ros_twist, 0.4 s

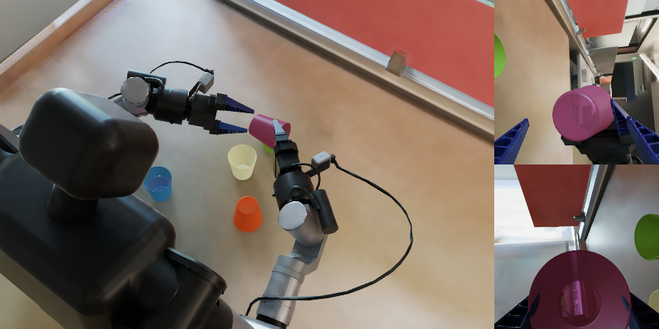R 511 -71 218, 74 66 -15, -9 -12 -99, 76. L 501 10 220, 51 -84 -17, -2 -21 98, 102. Camera -126 -432 1300, 42 29 -86, 57 -82 0

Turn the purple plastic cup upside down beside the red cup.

right_twist: {linear: {x: -0.009, y: 0.013, z: 0.002}, angular: {x: 0.22, y: 0.02, z: -0.04}}
right_gripper: {position: 0.069}
left_twist: {linear: {x: 0.015, y: -0.047, z: 0.001}, angular: {x: -0.39, y: 0.21, z: 0.28}}
left_gripper: {position: 0.103}
